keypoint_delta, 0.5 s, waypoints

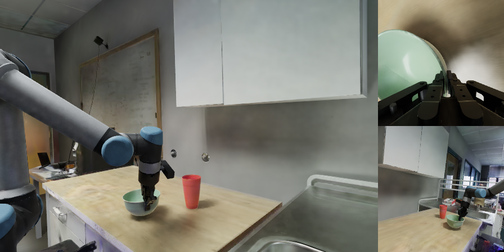R -166 322 799, -15 95 27, 45 31 -84, 5. Camera 386, 0 4 100, 100 2 0

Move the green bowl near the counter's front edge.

R498504496498501497494498505
